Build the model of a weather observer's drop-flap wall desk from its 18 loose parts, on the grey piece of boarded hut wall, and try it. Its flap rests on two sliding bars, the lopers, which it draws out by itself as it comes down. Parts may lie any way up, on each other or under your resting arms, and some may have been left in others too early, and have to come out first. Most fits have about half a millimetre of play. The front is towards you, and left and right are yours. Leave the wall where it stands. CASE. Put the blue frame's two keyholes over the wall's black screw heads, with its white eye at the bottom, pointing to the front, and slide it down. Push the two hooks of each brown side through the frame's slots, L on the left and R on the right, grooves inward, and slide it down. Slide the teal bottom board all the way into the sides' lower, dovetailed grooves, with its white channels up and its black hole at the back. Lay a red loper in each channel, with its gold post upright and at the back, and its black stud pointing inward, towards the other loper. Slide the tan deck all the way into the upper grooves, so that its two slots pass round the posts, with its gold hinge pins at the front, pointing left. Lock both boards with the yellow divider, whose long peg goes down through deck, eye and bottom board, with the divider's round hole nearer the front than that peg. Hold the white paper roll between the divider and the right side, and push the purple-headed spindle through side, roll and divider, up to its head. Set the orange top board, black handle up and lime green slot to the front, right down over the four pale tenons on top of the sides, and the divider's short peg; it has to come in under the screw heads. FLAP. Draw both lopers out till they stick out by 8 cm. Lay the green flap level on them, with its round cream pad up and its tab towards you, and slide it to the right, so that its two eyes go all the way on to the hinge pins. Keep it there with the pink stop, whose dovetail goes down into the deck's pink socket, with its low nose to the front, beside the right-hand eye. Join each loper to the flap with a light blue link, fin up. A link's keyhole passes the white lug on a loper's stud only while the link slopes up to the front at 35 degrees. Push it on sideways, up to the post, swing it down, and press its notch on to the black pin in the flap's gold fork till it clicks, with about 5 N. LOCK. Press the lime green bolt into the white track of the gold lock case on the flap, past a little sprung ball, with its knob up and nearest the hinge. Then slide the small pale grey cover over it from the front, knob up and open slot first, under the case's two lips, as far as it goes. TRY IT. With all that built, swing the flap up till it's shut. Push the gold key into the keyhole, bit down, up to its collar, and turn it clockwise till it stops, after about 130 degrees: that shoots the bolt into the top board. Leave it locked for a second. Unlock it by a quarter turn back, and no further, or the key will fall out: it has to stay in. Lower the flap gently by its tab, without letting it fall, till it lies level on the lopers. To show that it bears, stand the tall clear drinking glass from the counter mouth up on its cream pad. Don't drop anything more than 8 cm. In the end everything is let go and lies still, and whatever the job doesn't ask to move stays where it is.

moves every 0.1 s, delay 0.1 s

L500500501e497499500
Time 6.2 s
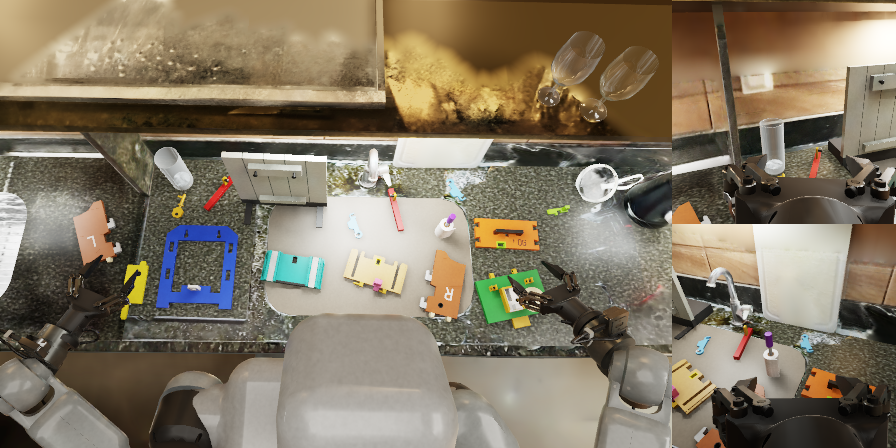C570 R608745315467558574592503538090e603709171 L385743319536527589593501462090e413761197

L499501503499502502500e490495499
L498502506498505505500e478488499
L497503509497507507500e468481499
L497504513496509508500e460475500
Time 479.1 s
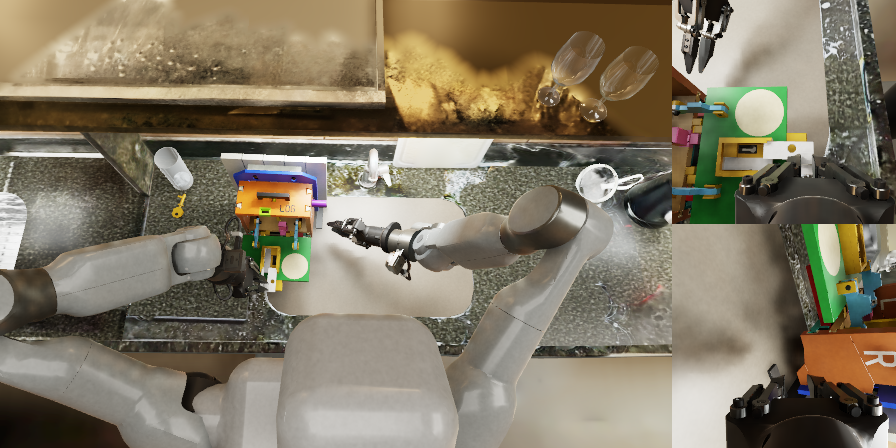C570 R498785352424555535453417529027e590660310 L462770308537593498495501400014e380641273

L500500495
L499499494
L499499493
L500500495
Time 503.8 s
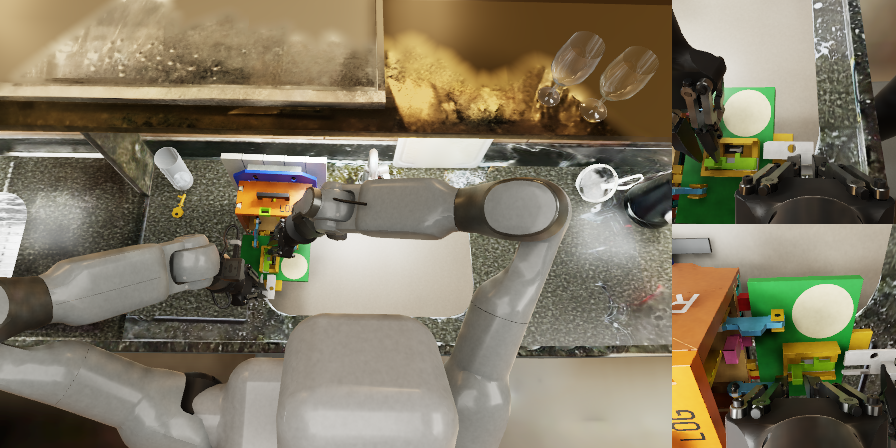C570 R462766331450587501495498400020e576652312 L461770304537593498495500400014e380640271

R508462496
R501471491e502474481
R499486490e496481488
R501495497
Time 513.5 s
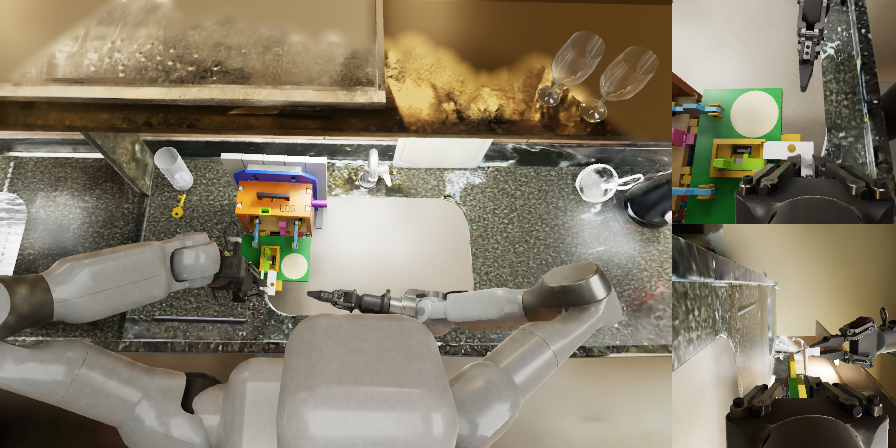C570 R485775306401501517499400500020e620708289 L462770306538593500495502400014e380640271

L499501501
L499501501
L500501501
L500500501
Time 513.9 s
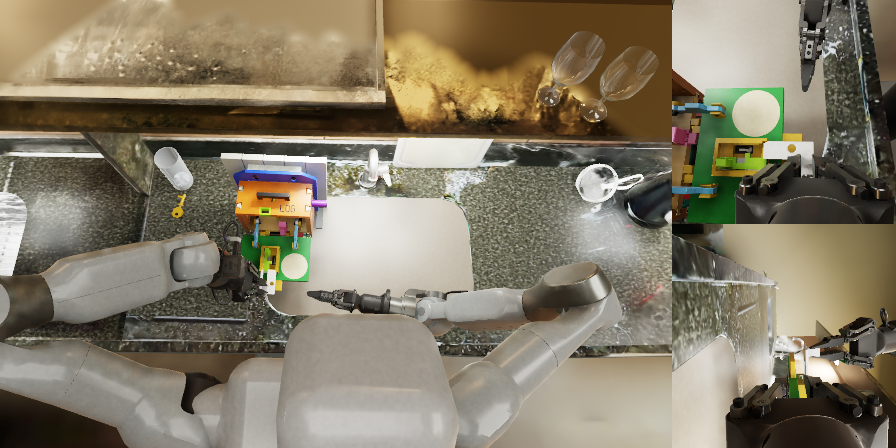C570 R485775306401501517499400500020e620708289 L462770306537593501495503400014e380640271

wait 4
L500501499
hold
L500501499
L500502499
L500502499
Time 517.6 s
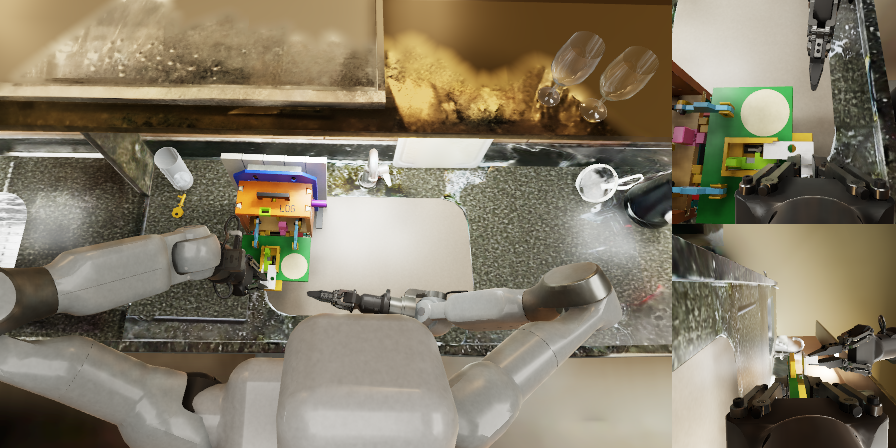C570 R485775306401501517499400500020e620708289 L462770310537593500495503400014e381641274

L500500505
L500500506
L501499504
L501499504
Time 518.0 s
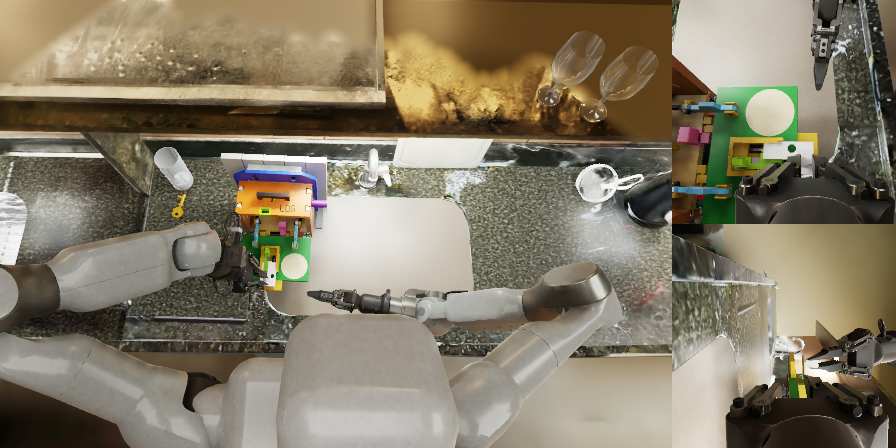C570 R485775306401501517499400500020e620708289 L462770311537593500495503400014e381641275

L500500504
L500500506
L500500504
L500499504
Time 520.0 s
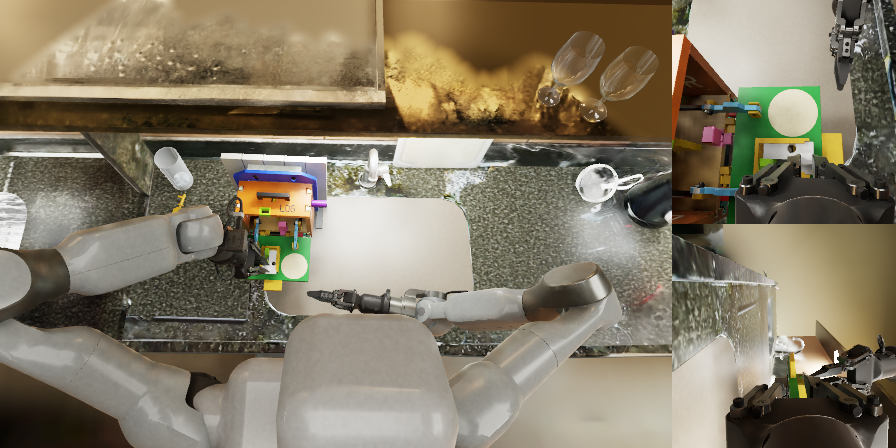C570 R485775306401501517499400500020e620708289 L462770319537593500495502400014e384641279

L500499504
L500499504
L500499504
L500499505
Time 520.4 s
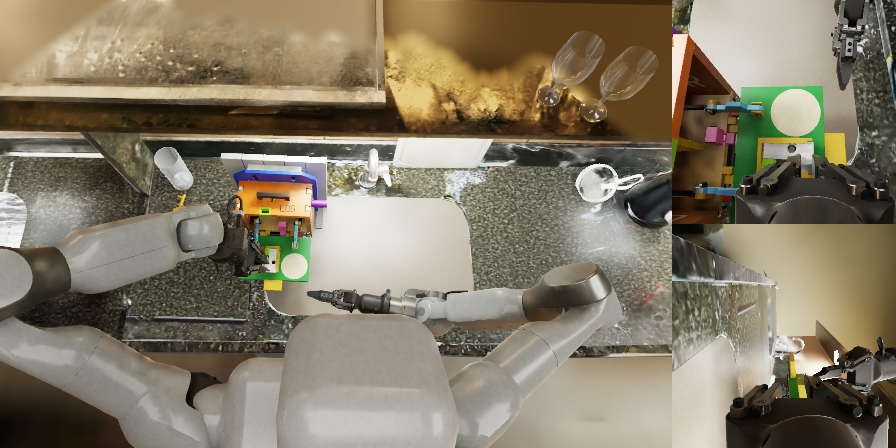C570 R485775306401501517499400500020e620708289 L462770320537593500495502400014e384641280

L500499505
L500500504
L500500504
L500499504
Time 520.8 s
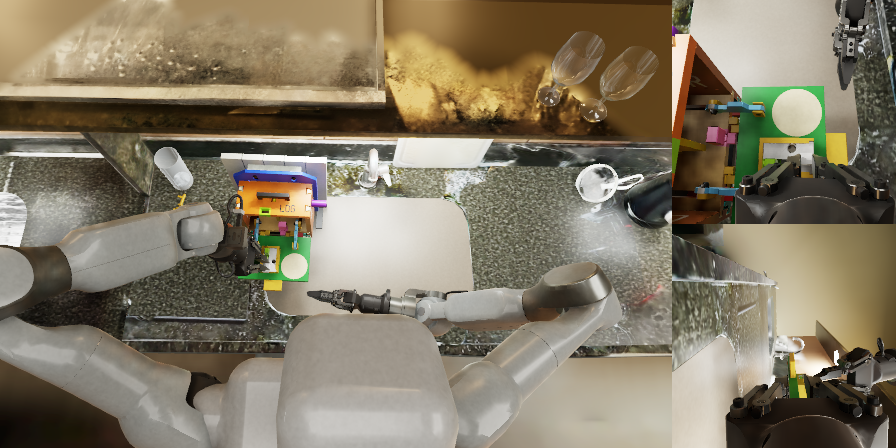C570 R485775306401501517499400500020e620708289 L462770320537593499495502400014e385641280

L500499504
L500499504
L500499503
L500499503
L500499504
L500500502
L500500501500500500490
L500500501500500500514
L500500501500500500510
L500500501500500500507
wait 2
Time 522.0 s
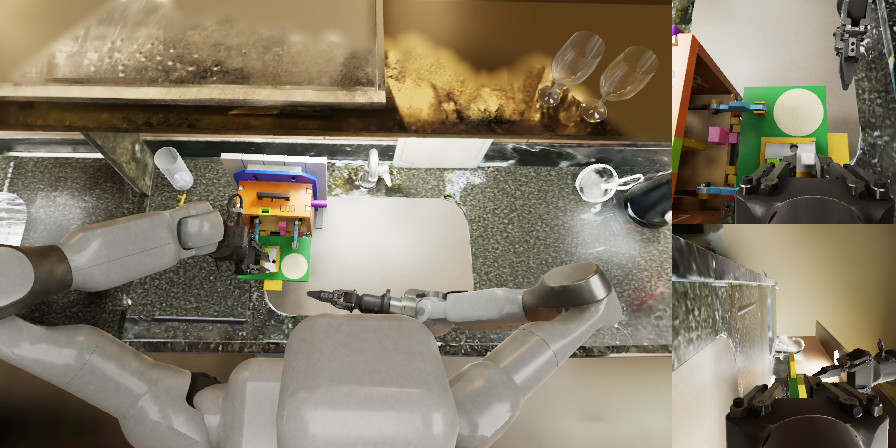C570 R485775306401501517499400500020e620708289 L462770321537593500495502400023e385640280

hold
L498492500
L496484500
L493469502
L490459501
L493473503
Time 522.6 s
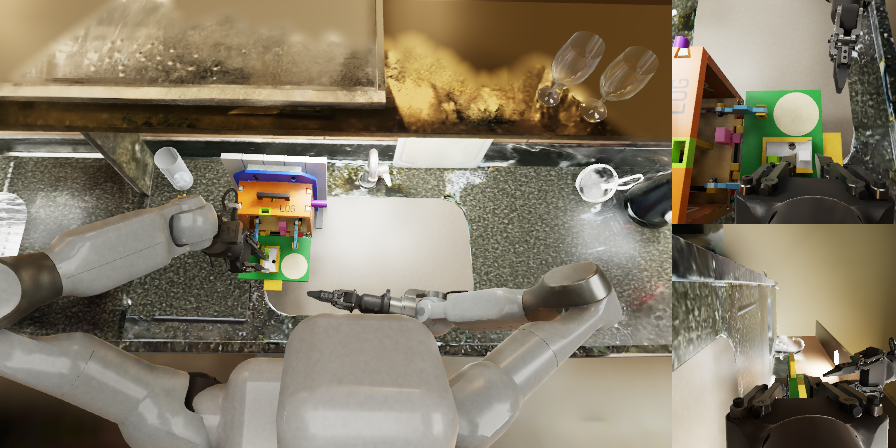C570 R485775306401501517499400500020e620708289 L460761320537593498494501400023e384638274

L497492503
hold
hold
hold
R495498501 L495501501501503501520
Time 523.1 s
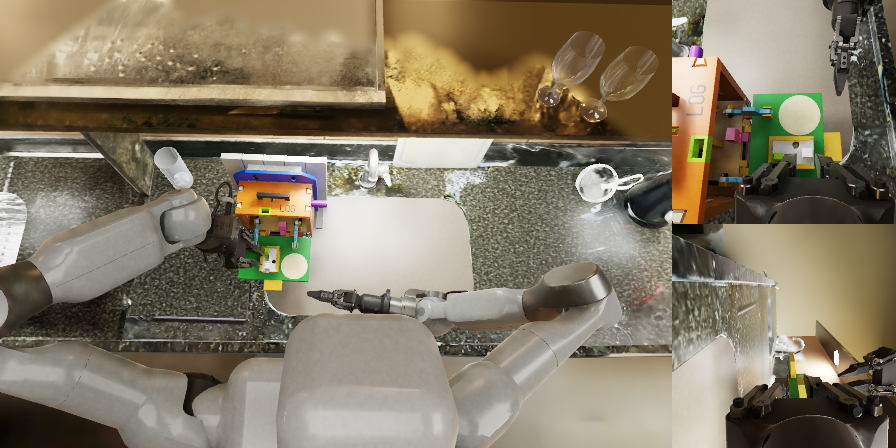C570 R485775306401501517499400500020e620708289 L459757321537593500494502400023e383636270

R489496501502499500500 L490502503502506501520
R485493501503498501500 L489503506503507501514
R484493500502498501500 L489503507504507502500
R489495500 L492502504503505502500
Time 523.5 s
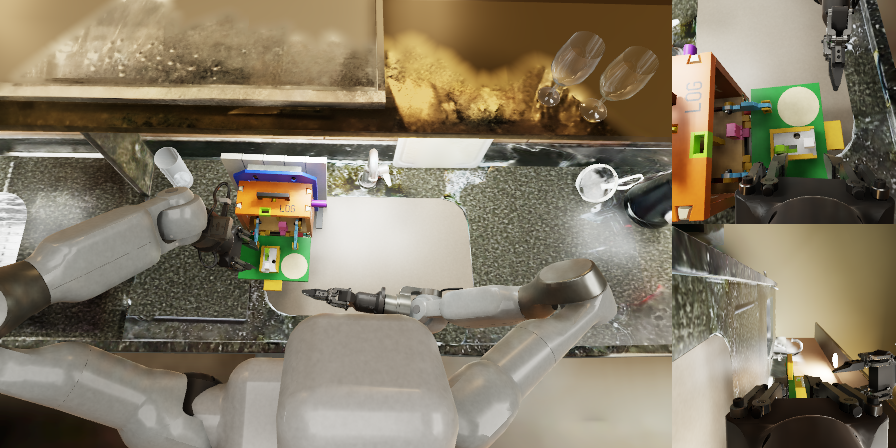C570 R481774306401500516499400498020e618709292 L456758322536593500485505401043e382636269

R489499501 L492502504502505501500
R487503502499501500500 L489503505503507502500
R486505503498502500500 L488503506504507502500
R486505502 L489503505503507502500
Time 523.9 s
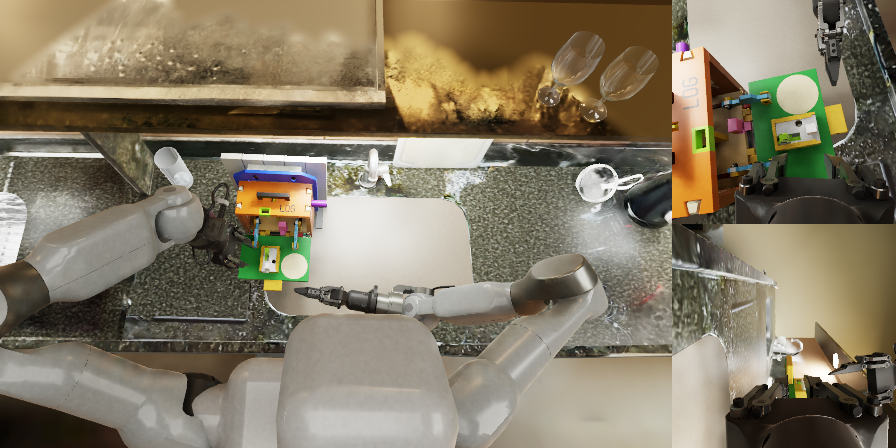C570 R476775308401500517499400498020e616711294 L452759324533594500476509403043e382636269

R490503501 L492502504502505501500
R495501500 L491502505503506501500
L488504505504508502500
L487504507504508503500
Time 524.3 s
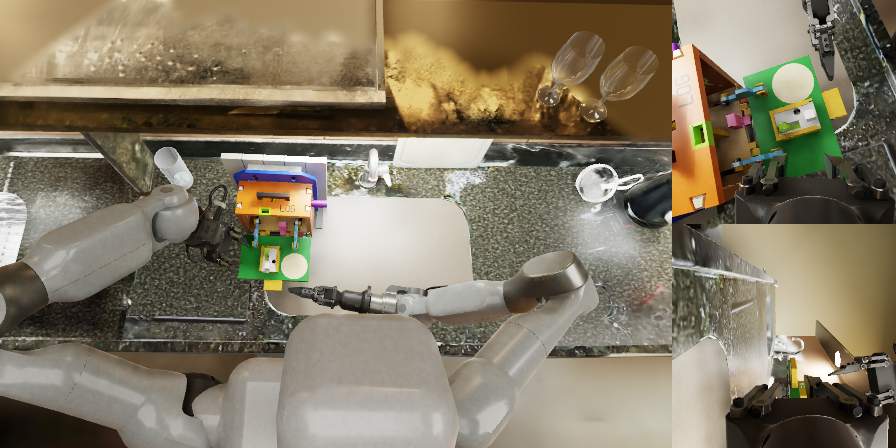C570 R473776308401500517499400499020e613713296 L448760326531595501466513407043e382636269

L489503506503507502500
L489504506503507502500
L487505506503507503500
L488505507504508503500
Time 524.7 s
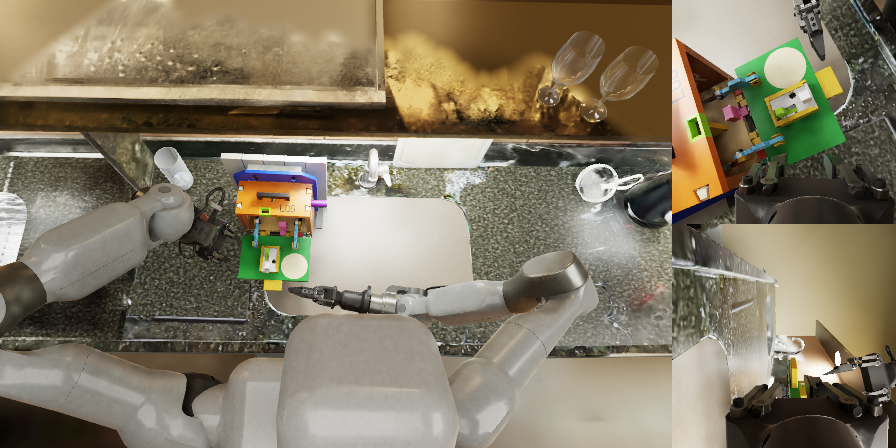C570 R473776308402500517499400499020e613713296 L443762328528596503455516412043e382637268

L489505506504507502500
L489505506503507502500
L488505507503508503500
L488505507503508503500
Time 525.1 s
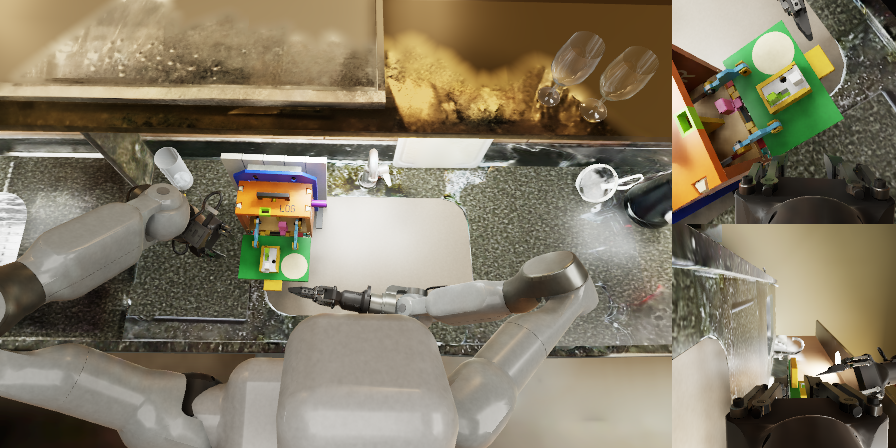C570 R473776308402500517499400499020e613713296 L438764331524597505444518419043e381637268

L488505506503507502500e496505499
L488505507503507502500e495505499
L488506507503508502500
L488506507503508503500
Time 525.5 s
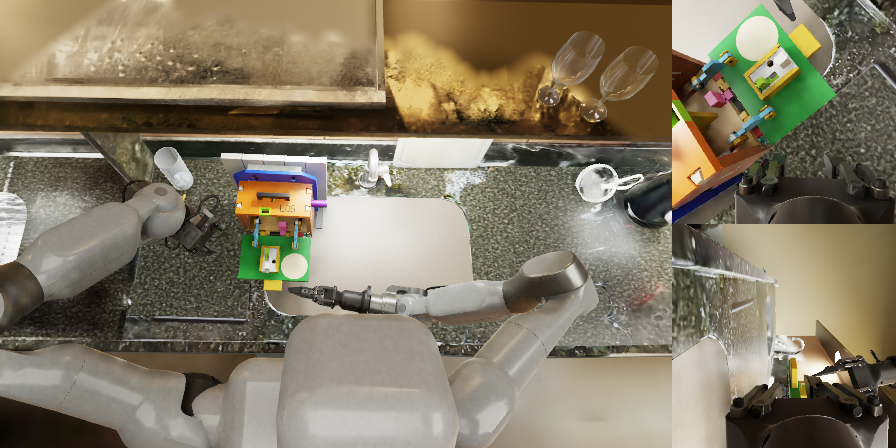C570 R473776308402500517499400499020e613713296 L433765334521597507434520427043e380638268

L488506506503507503500
L489506506503507503500
L489506506503508502500
L489506506503508502500
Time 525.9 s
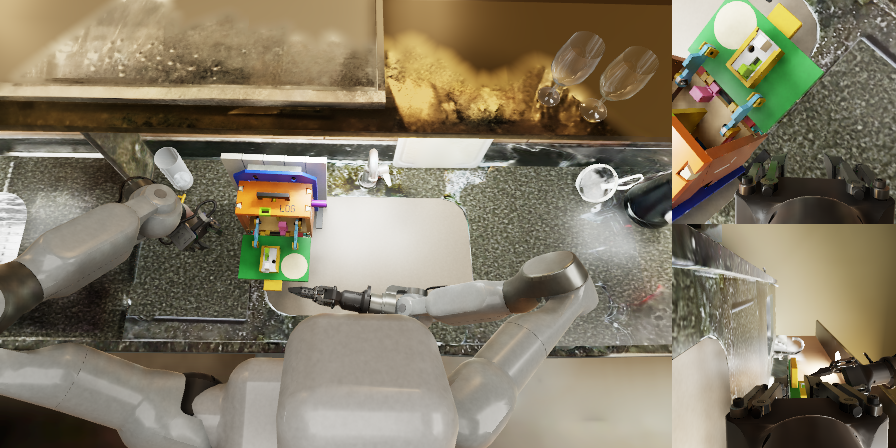C570 R473776308402500517499400499020e613713296 L428767337518598510425520436043e380639269

L488507507503507503500
L493504504502504502500e493508499
L493504503501504501500e492509498
L492505506503507502500
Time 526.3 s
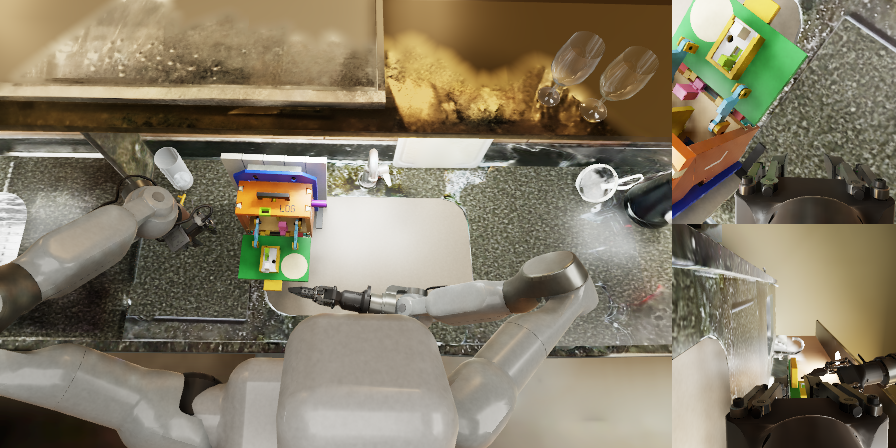C570 R473776308402500517499400499020e613713296 L424770339515598512419519444043e378642269

L489506508503508502500
L489506506502508502500
L492504505502504502500
L493505504502504502500
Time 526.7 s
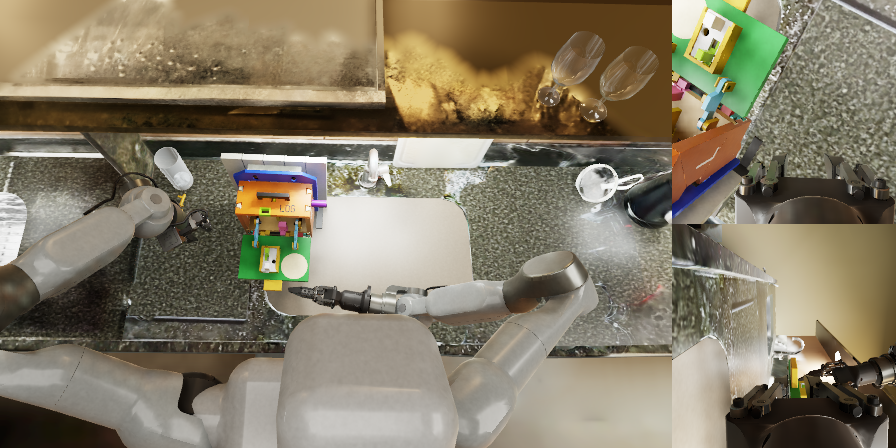C570 R473776308402500517499400499020e613713296 L420771342514598514413519454043e376644268

L490506506502507502500e492511499
L489507506502508502500e490513498
L489506508503507502500
L494504505502505501500
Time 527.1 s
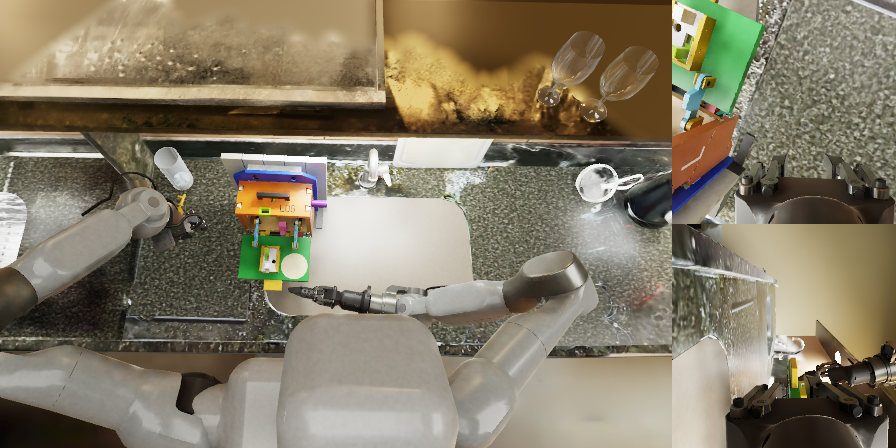C570 R473776308402500517499400499020e613713296 L416773345512598517409517463043e374647268

L493504505502505502500
L490506506502506503500
L489507506502507502500
L489507507502507502500e493510498
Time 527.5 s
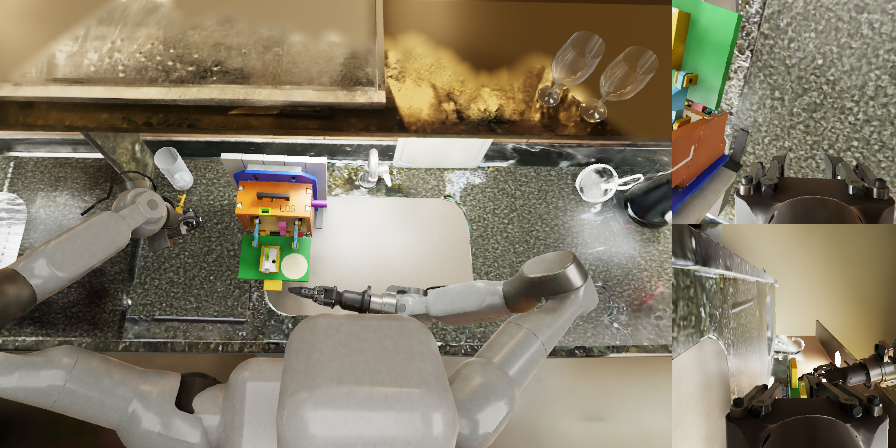C570 R473776308402500517499400499020e613713296 L412775347510598519405515473043e372649268

L492506505501505502500
L493505506502505501500
L491505507503507502500
L489506507502507502500
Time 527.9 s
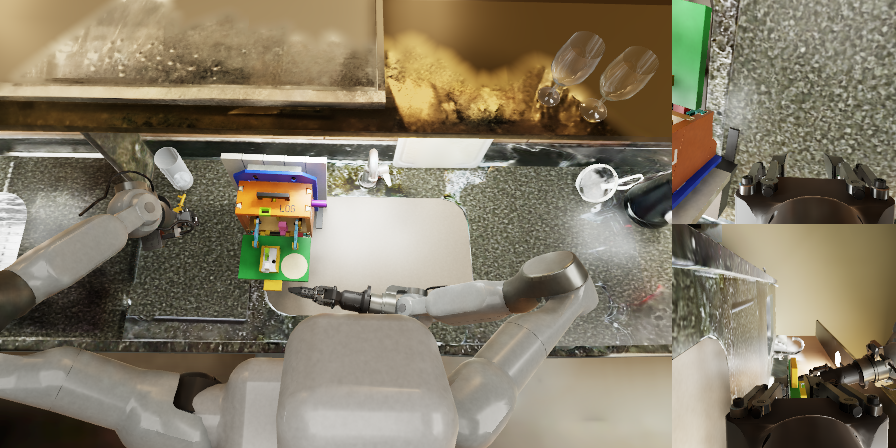C570 R473776308402500517499400499020e613713296 L408777350509597522402513482043e370652268

L489507506502507502500
L491505505502505502500
L492506504501505501500e502499504
L490507506502507502500e503498505
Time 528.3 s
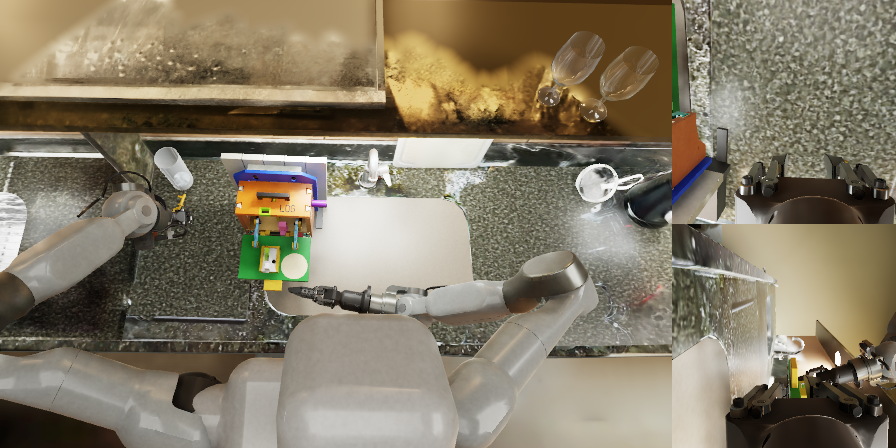C570 R473776308402500517499400499020e613713296 L405779353509597524401511492043e369654267

L486507507502507503500
L489507507502507502500
L491506505501505501500
L491506504501505501500
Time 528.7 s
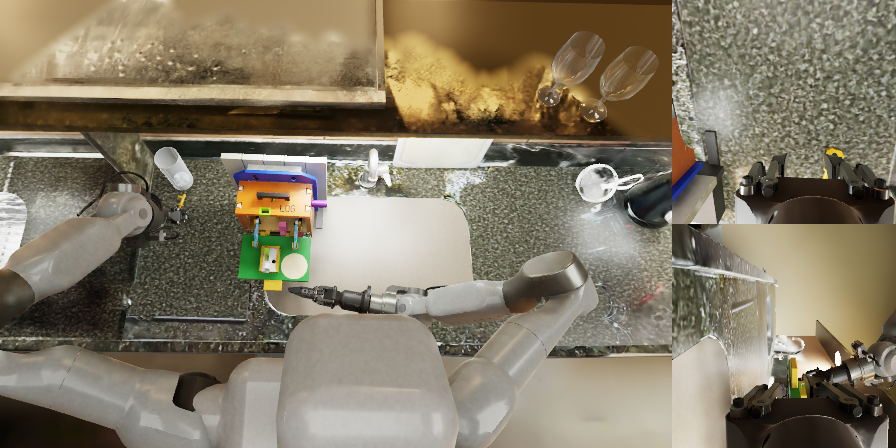C570 R473776308402500517499400499020e613713296 L401781356508596527400508503043e370655269

L490505506502506502500e503498505
L490506505502505502500e504497506
L491505505501505502500
L492505504501504501500
